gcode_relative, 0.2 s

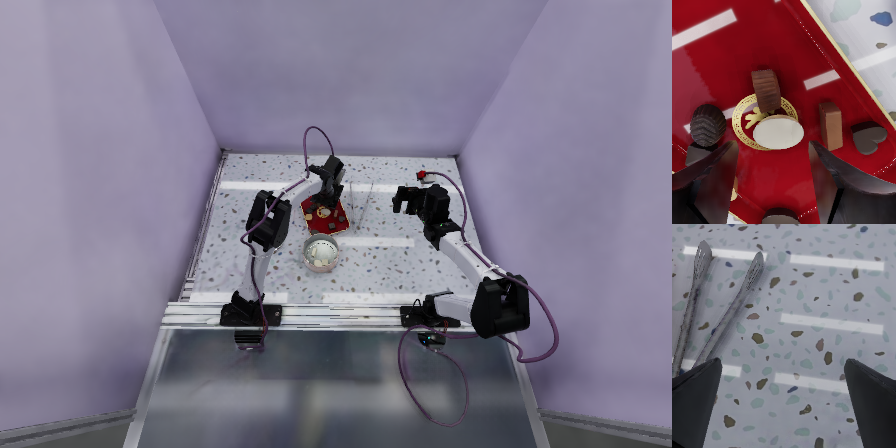R 376 -227 182, 91 18 -38, 16 -98 -8, 88. L 423 63 52, 35 -11 -93, -36 -93 -2, 51. Camera -177 48 959, 49 -3 -87, 0 -100 3

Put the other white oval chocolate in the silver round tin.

T2 G91 G1 X0.4 Y1.4 Z-13.7 A0.0 B0.0 C-0.6 S51.5
